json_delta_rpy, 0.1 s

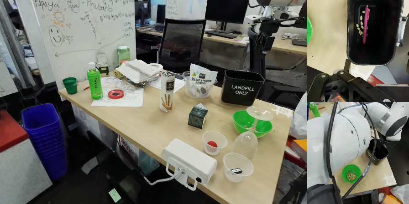R 583 -425 276, 2 1 -100, 61 -79 0, 88. Camera 258 521 527, 65 -55 -53, -63 -77 2

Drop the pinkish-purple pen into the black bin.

{}
